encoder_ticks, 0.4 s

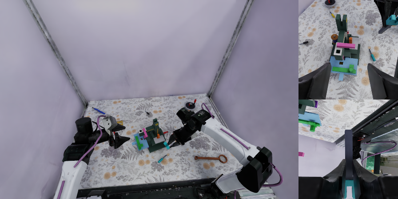R joints 28 86 80 -74 -27 94, 203 -71 207, -7 47 -88, -90 -42 -15, 12. L joints -3 57 60 -30 62 26, 247 153 302, 38 -90 -22, -92 -38 -3, 62. Camera -95 53 879, 70 -5 -72, -9 -100 -2
2368,3022,2956,1206,1745,3119,12,2011,2698,2728,1709,2752,2343,62

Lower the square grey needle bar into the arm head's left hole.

2366,3112,3039,1281,1715,3250,0,1641,2849,2961,1534,2380,2346,63
